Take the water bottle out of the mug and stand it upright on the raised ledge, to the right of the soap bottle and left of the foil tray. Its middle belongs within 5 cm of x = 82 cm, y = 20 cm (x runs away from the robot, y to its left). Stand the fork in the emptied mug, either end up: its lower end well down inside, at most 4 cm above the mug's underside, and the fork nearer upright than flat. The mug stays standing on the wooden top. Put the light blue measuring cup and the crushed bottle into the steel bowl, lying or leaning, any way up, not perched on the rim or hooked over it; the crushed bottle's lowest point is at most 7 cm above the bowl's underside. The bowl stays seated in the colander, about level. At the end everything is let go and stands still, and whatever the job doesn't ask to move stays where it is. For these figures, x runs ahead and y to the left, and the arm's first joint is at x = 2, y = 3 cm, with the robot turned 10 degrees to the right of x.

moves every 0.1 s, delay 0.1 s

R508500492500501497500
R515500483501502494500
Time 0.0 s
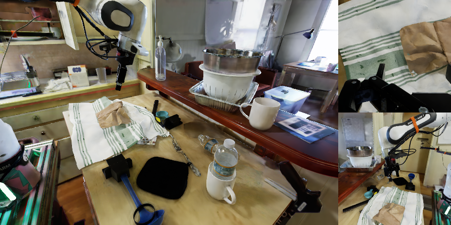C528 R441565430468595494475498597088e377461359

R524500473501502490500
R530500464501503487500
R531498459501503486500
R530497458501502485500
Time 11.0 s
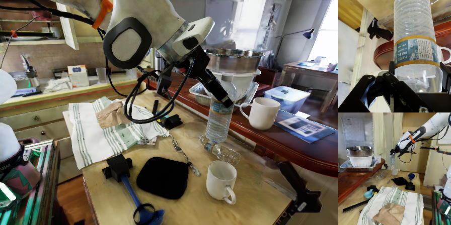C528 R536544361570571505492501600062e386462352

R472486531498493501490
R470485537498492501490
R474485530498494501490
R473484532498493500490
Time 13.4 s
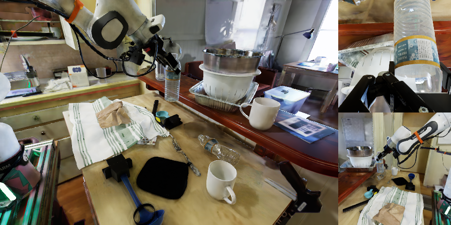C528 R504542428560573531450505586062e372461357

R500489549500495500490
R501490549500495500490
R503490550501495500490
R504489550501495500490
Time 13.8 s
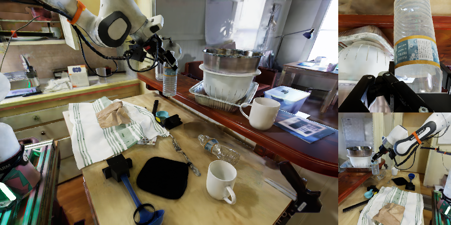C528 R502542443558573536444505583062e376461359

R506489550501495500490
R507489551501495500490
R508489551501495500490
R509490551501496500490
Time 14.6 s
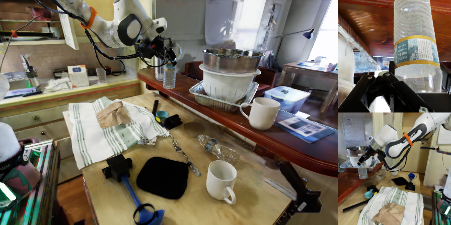C528 R502542471552572545433502574062e391465366

R513489552502497500490
R514489550502497500490
R513488537
R513488533501499500490
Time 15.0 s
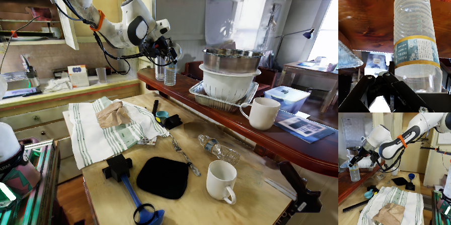C528 R503543485549572549429500570062e399469370

R513488528500499499490
R512487527
R511487524500500499490
R510487520
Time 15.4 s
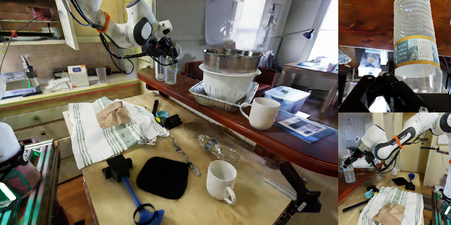C528 R504544493547572551427500568062e404472373

R510486516500501499490
R510486513
R510486511500501499490
R509486511
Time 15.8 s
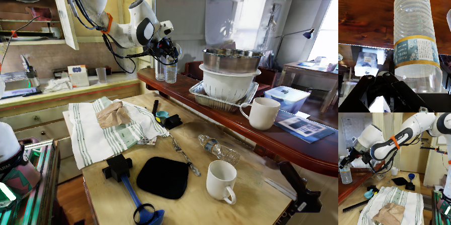C528 R505544497546572552426499567062e406474376

R509487511
R508487509
R508486506
R508486503
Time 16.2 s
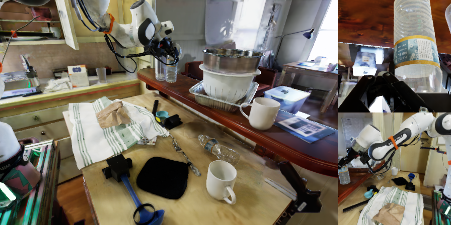C528 R505544500545572553425498566062e407476377

R508486501
R507486500
R507486499
R506488499
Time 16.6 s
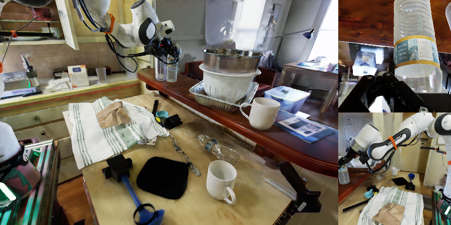C528 R507542500547571552426499567062e408476377

R504492499
R502496499
hold
hold
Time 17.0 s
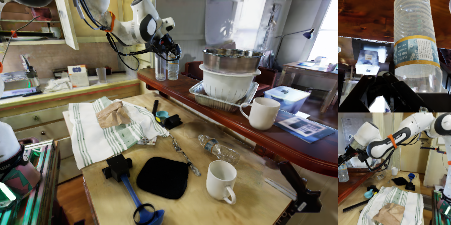C528 R508540500548571551427500568062e408476377

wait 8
R500506502
R501511504
R501513505
R502514506
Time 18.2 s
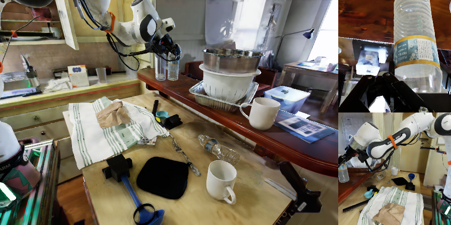C528 R507542500548572551427501568062e408476378

R502513506
R503511507
R503508507503499499490
R503507507503499499490
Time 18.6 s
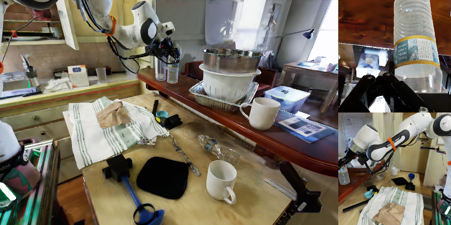C528 R507546501547573550427501568062e409477379

R503507506503499499490
R503506505503499499490
R502504505503499499490
R502502505
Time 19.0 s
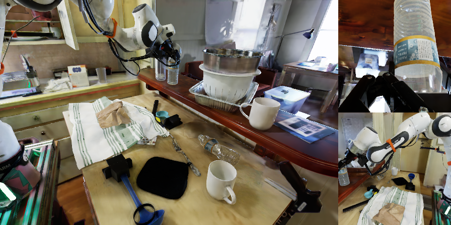C528 R508548501547573550427501568062e410478379

R501500505
R501499505
R501499504
R501500503
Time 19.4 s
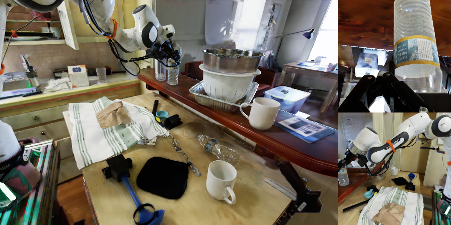C528 R508548502547572551426500568062e410478380

R501501502501500499526
R501501501500500500526
R500500500500500500526
R500501500500500500518
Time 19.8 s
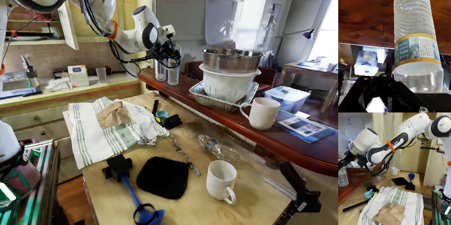C528 R508547502548570553426500567078e410479380

R500502499499500501510
R499503499
R500503499
R500503499
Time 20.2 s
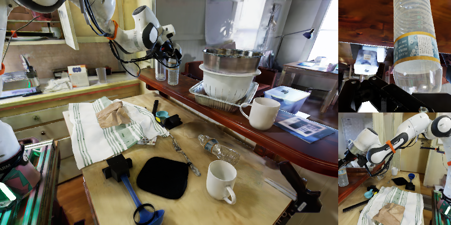C528 R508547502548570553426500567088e410479380

R499503499
R499503499
R500502499
hold
hold
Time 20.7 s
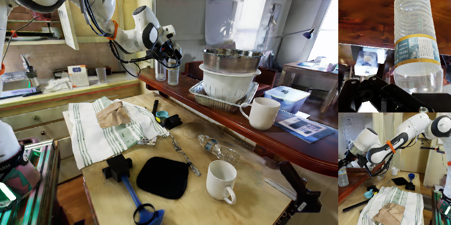C528 R508548502548571552426500568088e410479380

hold
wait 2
R494491495
R489484489
R481472480
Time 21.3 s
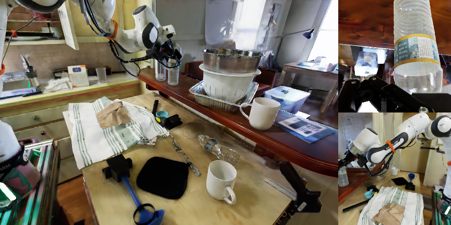C528 R508546502547571553426498568088e409477378

R474464470
R468462461
R465464455497500499500
R465476449497501500500
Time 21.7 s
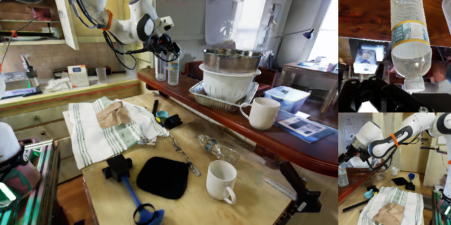C528 R502534496546570554426497567088e402471373

R467487445496501500500
R472502442496501501500
R477512440496501501500
R480518440496502501495
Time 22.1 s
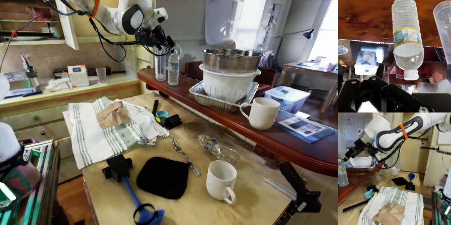C528 R496532486544572554426495567088e392466368

R483520441496502501495
R484519443497502500494
R485518444497502500500
R487517443497503500500
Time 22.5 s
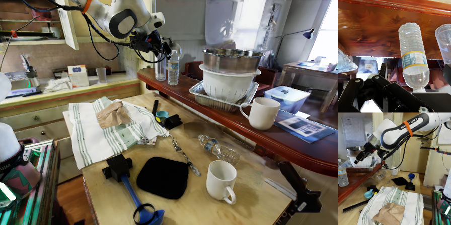C528 R492539473541575552427493568081e383463365

R488517442497503500500
R488518443498503500500
R488519445498502501500
R488521447498502501495
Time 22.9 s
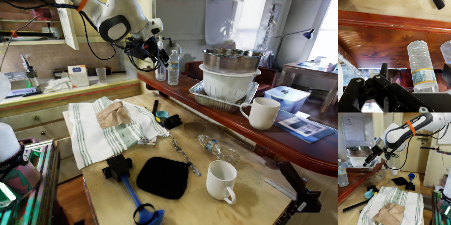C528 R490545459540577550428492569081e377462362

R490523449497502501500
R492526451497502502495
R493528454498502502500
R496531457498502502500
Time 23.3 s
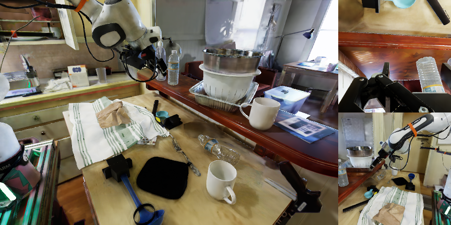C528 R488553448538579548430490571076e374461360

R498533460498502502500
R502535464498501501500
R505538468498501501500
R509541472498502501500
